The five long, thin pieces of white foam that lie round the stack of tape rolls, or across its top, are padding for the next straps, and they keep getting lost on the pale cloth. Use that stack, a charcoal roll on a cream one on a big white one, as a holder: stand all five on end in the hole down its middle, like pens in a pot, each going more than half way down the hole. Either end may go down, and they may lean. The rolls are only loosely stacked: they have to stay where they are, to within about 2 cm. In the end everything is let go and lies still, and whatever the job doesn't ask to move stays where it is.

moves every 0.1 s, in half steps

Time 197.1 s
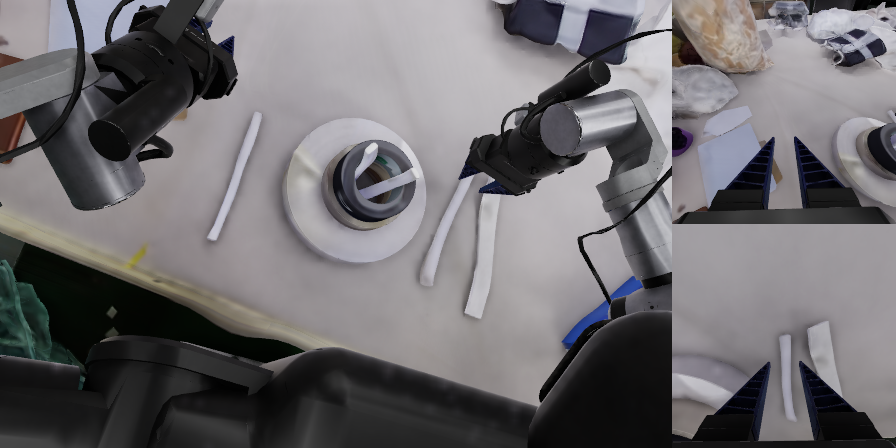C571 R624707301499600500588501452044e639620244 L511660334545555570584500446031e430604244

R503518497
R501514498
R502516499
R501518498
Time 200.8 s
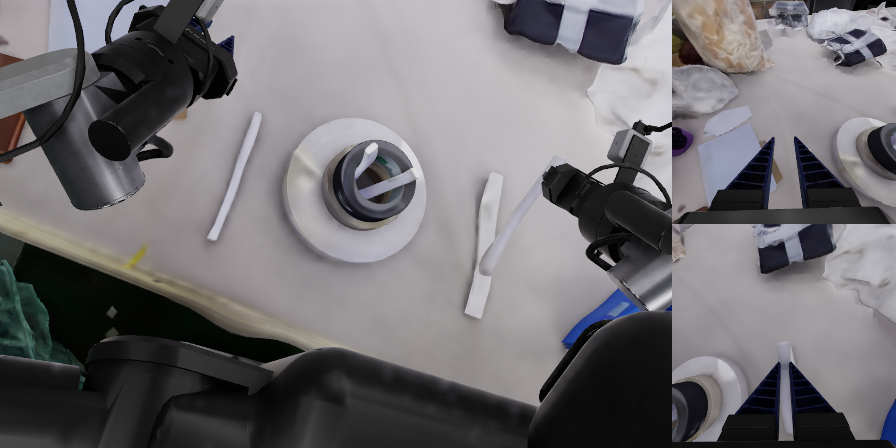C571 R638669298516579559594506467014e667604208 L511660334545555570584500446031e430604244

R494436493527476494500
R494434495530476495500
R488436495529476498500
R486438494529478498500
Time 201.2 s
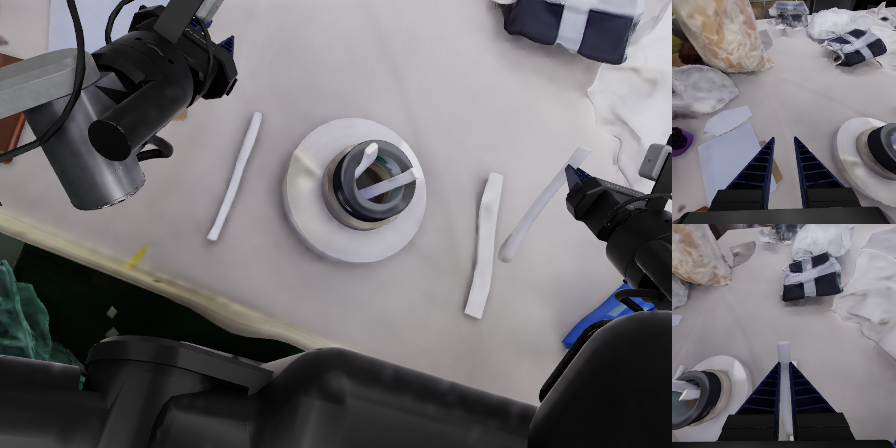C571 R636654298506563577599509486014e670592194 L511660334545555570584500446031e430604244

R480440495529478500500
R477442494527476500500
R474444495525478501500
R470448496526478503500
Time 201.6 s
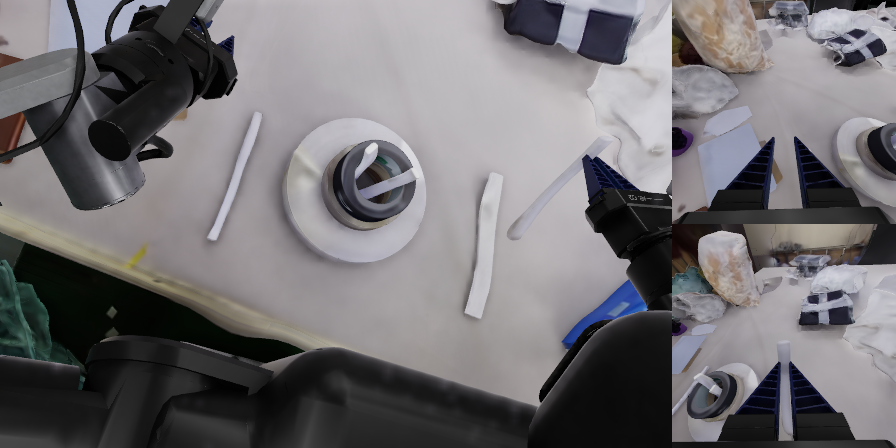C571 R631641298492544589599511504014e668577185 L511660334545555570584500446031e430604244

R462448497528476504500
R459452495526476505500
R449450496529474508500e503572445
R441448499532470509500e507634423
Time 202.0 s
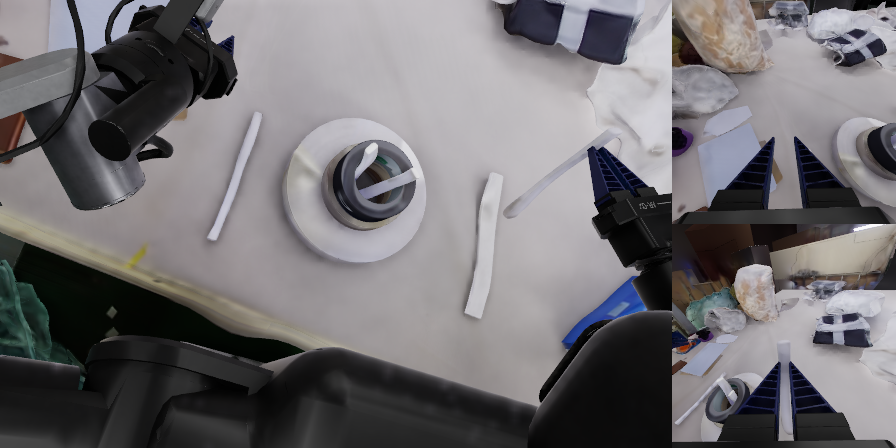C571 R625631298478528594597512519014e667572184 L511660334545555570584500446031e430604244

R432442501535468513500e504688409
R430444502536470515500e498734402
R436452502532474516500e487754408
R447436505533476520500e468714441
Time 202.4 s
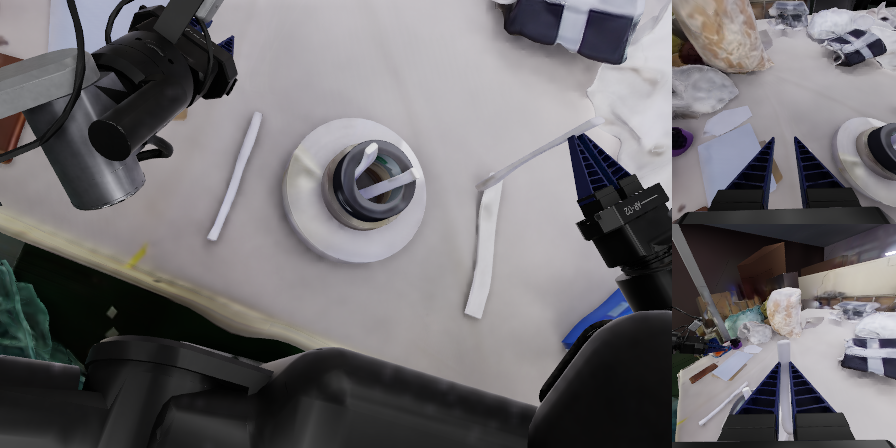C571 R612625298460511591591514538014e668594176 L511660334545555570584500446031e430604244

R466452506523484514500e473616481
R463470509510484505500
R444474508502476499500
R442474507502476501500
